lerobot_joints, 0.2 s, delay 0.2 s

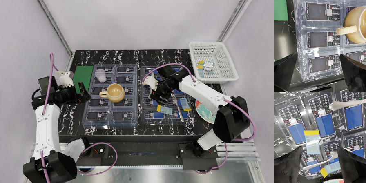R joints 32 92 72 -52 -14 -40, 269 -113 123, 14 37 -92, 96 -28 4, 67. L joints 21 58 52 -49 28 7, 242 316 180, 65 -27 -71, -4 -95 32, 84. Camera -122 9 856, 51 2 -86, 1 -100 -2
{"right_j1.pos": 32.1, "right_j2.pos": 92.1, "right_j3.pos": 72.1, "right_j4.pos": -51.7, "right_j5.pos": -14.2, "right_j6.pos": -39.5, "right_grip.pos": 80, "left_j1.pos": 21.1, "left_j2.pos": 57.8, "left_j3.pos": 52.1, "left_j4.pos": -48.9, "left_j5.pos": 28.4, "left_j6.pos": 6.8, "left_grip.pos": 100}

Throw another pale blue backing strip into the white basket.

{"right_j1.pos": 35.1, "right_j2.pos": 92.2, "right_j3.pos": 70.3, "right_j4.pos": -52.9, "right_j5.pos": -12.9, "right_j6.pos": -37.3, "right_grip.pos": 80, "left_j1.pos": 21.1, "left_j2.pos": 57.8, "left_j3.pos": 52.1, "left_j4.pos": -48.9, "left_j5.pos": 28.4, "left_j6.pos": 6.8, "left_grip.pos": 100}
